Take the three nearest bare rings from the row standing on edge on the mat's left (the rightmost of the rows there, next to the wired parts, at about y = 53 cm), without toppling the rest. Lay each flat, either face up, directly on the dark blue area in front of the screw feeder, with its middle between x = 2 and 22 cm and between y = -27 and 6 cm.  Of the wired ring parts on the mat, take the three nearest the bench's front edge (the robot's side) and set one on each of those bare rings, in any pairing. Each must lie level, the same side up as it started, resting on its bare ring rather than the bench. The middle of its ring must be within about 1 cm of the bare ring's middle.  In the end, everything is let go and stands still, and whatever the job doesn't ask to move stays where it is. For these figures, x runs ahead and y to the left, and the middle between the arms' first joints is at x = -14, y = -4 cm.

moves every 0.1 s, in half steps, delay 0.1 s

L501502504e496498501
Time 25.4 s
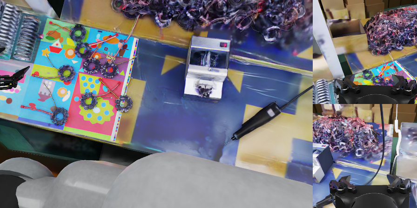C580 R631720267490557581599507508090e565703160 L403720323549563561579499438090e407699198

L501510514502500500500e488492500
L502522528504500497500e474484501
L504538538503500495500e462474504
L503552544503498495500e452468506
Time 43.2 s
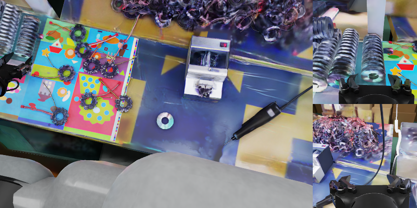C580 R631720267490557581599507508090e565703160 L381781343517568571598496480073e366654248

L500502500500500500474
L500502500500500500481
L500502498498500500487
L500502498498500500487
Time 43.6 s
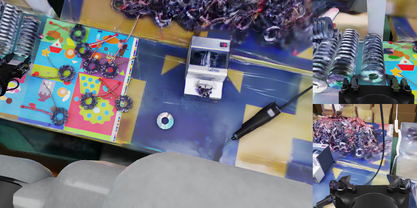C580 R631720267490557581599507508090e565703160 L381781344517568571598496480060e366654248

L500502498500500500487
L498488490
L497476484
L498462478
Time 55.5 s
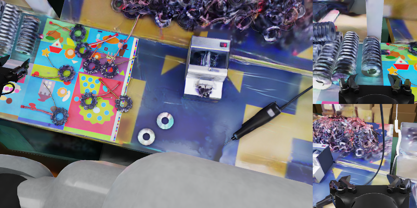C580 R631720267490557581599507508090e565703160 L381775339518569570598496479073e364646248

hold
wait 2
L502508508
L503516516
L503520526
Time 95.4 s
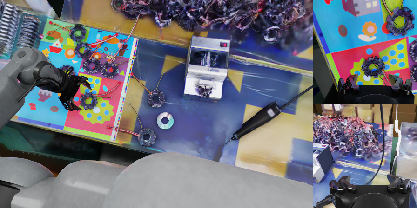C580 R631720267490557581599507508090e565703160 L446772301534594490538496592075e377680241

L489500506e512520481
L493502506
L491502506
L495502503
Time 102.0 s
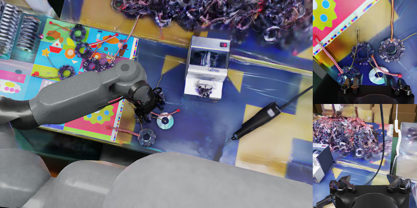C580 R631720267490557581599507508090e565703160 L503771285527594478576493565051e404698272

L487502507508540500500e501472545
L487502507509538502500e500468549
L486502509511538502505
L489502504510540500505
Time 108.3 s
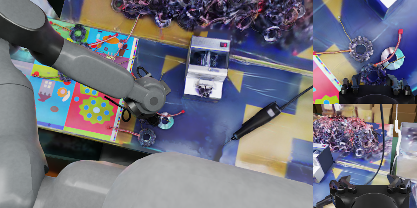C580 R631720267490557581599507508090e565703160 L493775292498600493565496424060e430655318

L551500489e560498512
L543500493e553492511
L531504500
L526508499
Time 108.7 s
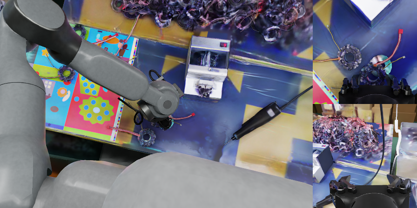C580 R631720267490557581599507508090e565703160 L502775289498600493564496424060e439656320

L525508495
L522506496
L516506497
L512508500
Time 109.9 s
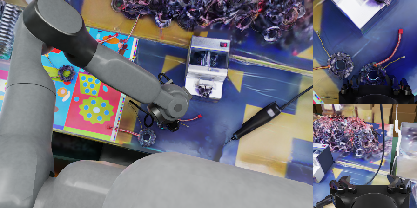C580 R631720267490557581599507508090e565703160 L507780288498600493565496424060e446659320

hold
hold
L500500500498500500515
L500500500498500500515
L500500500500500500512
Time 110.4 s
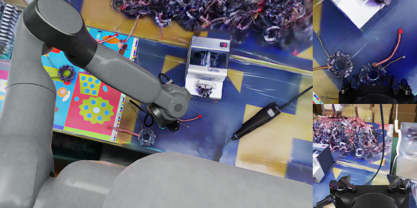C580 R631720267490557581599507508090e565703160 L508780288498600493565496424066e446659320

hold
hold
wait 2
L500490500
L500480500
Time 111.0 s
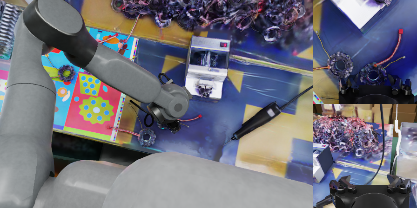C580 R631720267490557581599507508090e565703160 L508780288498600493565496424074e446658320

L492460500
L483448497
L469448490
L456452485
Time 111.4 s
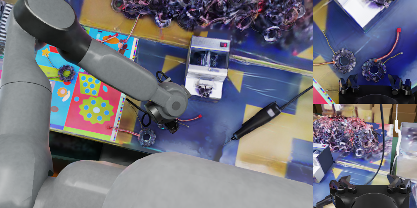C580 R631720267490557581599507508090e565703160 L505772288498600493565496424074e442654321

L445456481
L441458480
L445462479
L449464480
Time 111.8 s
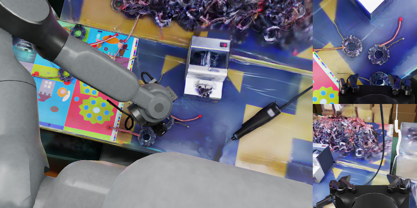C580 R631720267490557581599507508090e565703160 L495764284498600493565496424074e433648321

L471478488
L489492496
hold
hold
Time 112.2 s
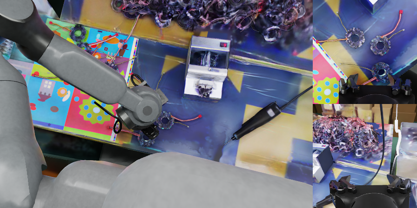C580 R631720267490557581599507508090e565703160 L490760282498600492564495424074e427645320

hold
hold
hold
hold
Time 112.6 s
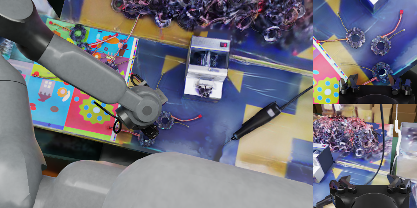C580 R631720267490557581599507508090e565703160 L489760282498600493565495424074e427645320

hold
hold
hold
hold
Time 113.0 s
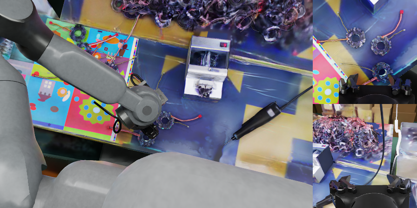C580 R631720267490557581599507508090e565703160 L489760282498600493565496424074e427645320

hold
hold
hold
hold
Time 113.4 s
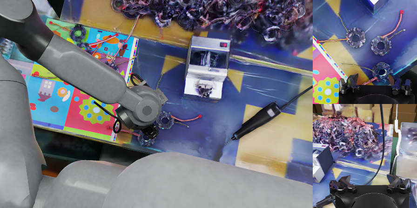C580 R631720267490557581599507508090e565703160 L489760282498600493565496424074e427645320

done
